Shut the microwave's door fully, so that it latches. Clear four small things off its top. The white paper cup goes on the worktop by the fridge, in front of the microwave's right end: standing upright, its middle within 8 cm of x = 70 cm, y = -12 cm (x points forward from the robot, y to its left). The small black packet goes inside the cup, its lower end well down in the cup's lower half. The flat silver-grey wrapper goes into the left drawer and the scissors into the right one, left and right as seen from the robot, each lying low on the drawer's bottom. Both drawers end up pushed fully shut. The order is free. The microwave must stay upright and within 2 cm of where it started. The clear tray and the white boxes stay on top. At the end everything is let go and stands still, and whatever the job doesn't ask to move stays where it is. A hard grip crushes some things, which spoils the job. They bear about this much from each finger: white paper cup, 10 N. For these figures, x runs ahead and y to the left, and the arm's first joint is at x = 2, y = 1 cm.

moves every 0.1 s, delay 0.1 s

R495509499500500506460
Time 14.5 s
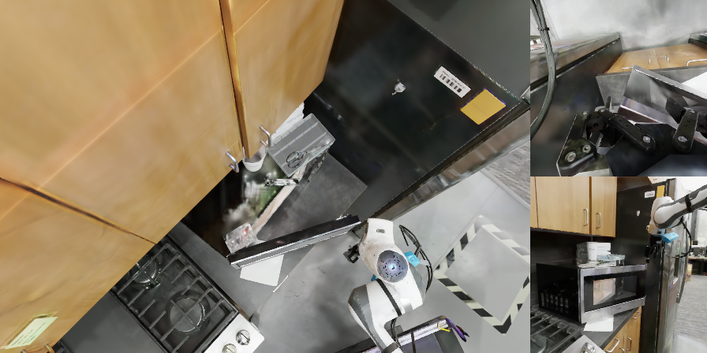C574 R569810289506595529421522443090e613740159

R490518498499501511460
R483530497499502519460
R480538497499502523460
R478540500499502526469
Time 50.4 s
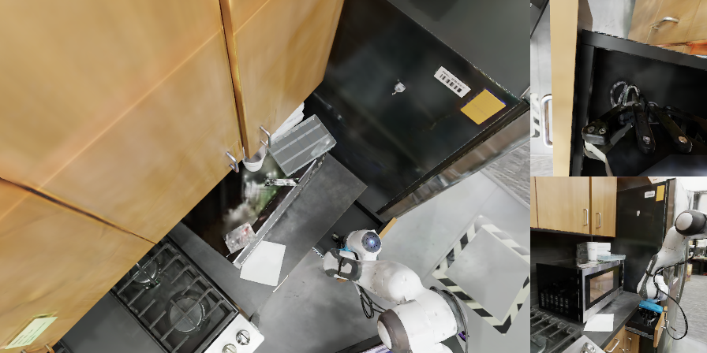C574 R570918297487599508416484552007e592761231

R503502506
R503501506
R502500506
R503500506
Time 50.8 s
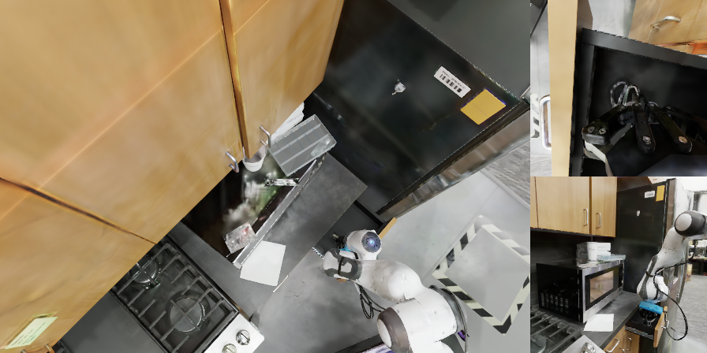C574 R570918298487599509417484553007e592761232

R503501505
R502501504
R501501502
hold
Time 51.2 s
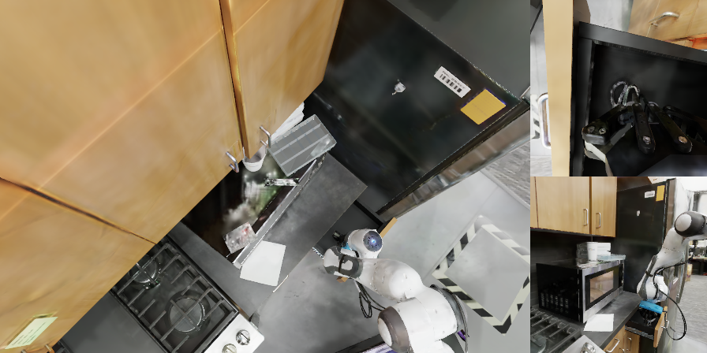C574 R571918299486599509418483554007e592761233

hold
hold
hold
R500500499499499499517
R500500499499499499517
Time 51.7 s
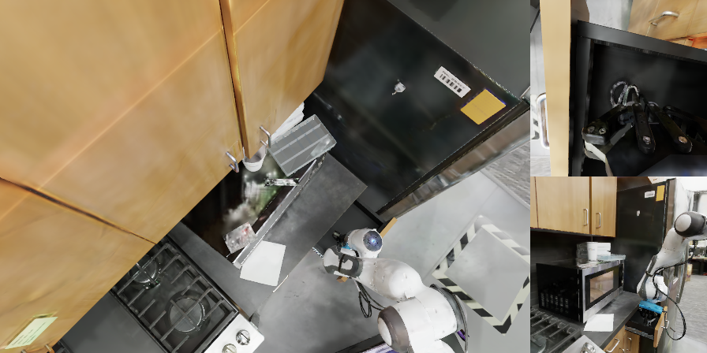C574 R571918299486599509418483554008e592762233

R500500499499499499516
R500500499499499499507
R501484499497500501500
R501468499494500502500
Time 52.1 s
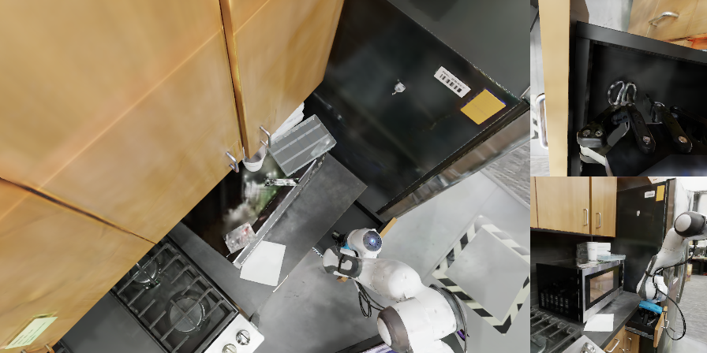C574 R570918299486599509417484554024e592760232

R501448498492500503500
R502431498490501504500
R506429489491502505500
R510433480492504506500
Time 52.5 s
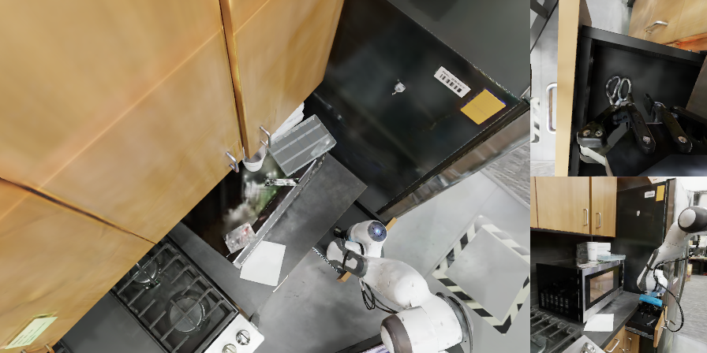C574 R570905301482598500417484554024e594755225

R519452467495505506500
R526469456497506507500
R523483458498505506500
R525492455499504507500
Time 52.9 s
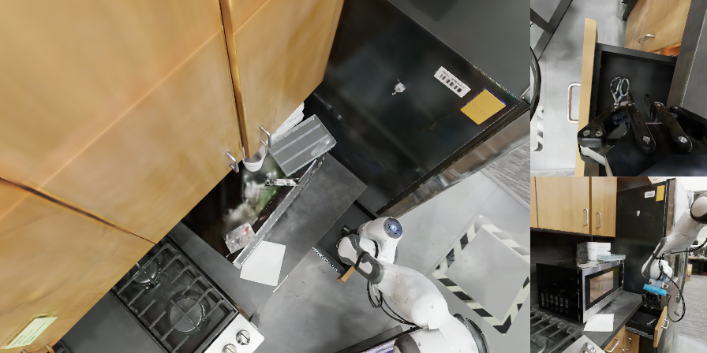C574 R576894294475597498421481558024e598747215

R524495455501503507500
R526496452502503508500
R529496451504504508500
R530496451505504508500
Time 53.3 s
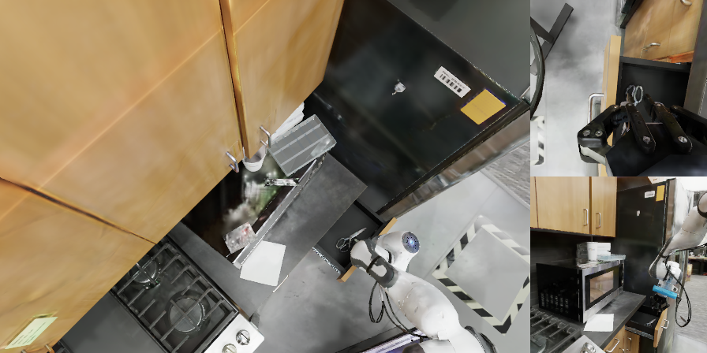C574 R583895283468595499425475561024e601744209

R528495456505504507500
R527502459506504507500
R526508460507504507500
R521508469506503505500
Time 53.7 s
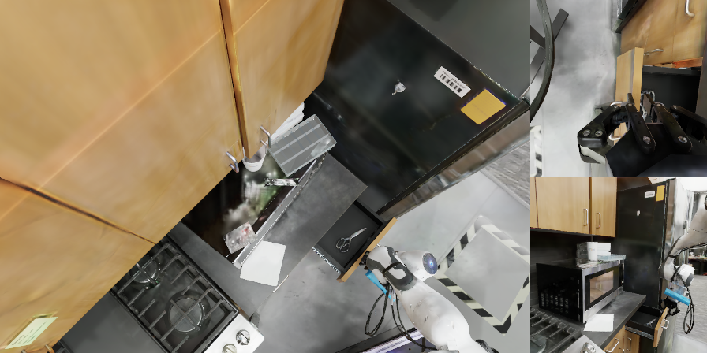C574 R590897272459591505430466562024e604743204

R518518475506503505500
R513527481508503505500
R510526487506503504500
R508536490506502503500
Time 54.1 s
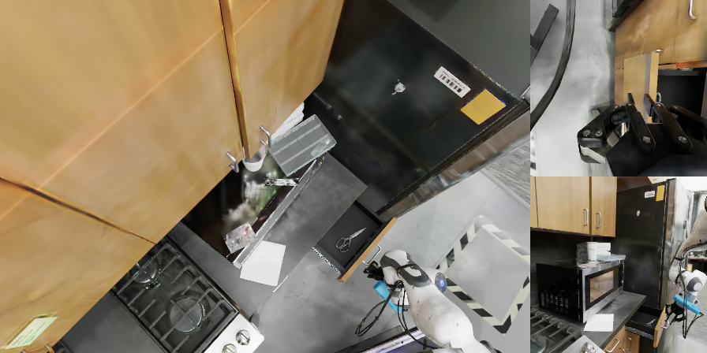C574 R593902266455588513434457561024e605744207

R506542495506502503500
R503544499507502503500
R503549501507502504500
R503553502507503504500
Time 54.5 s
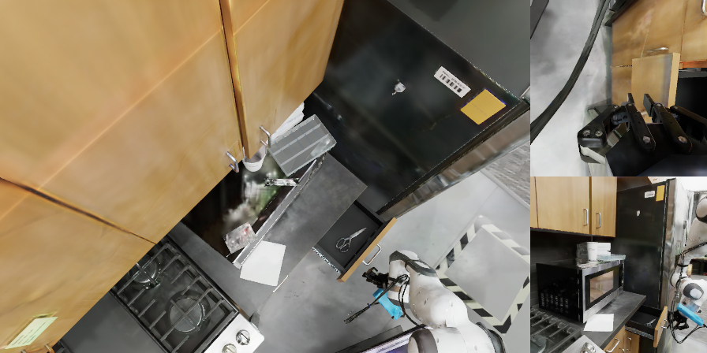C574 R594913264452586519436451559024e606750219

R504541503505502503500
R503536506506502502500
R499530509506502503500
R492522515508503504500
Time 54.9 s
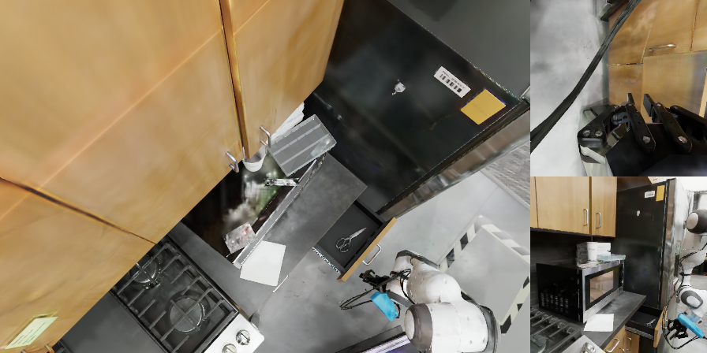C574 R593924265450583525438445557024e608758230

R487517518508503505500
R484511520508503505500
R482506521507503505500
R475503525508503505500
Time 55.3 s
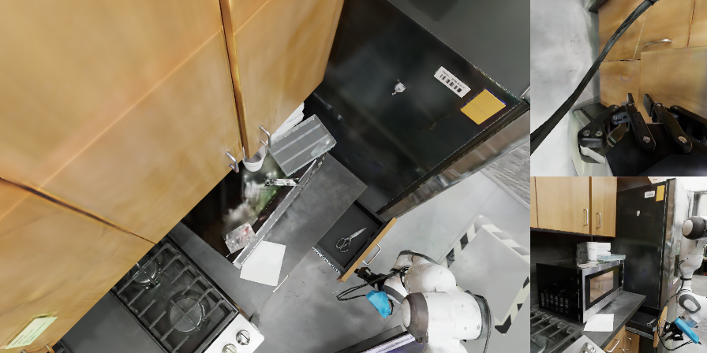C574 R588928270446578533442438553024e608763236

R469501529509503506500
R461500535510503508500
R456499540511503509500
R461499535509502508500
